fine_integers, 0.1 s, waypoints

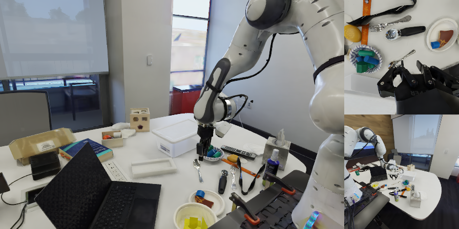R 519 -89 113, -3 2 -100, -41 91 3, 50. Camera -93 583 650, 74 -57 -34, -60 -80 4
51894,-8861,11278,6506,-30484,-362,4998

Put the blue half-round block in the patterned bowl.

44487,-2068,12278,7120,-30544,-19,4952
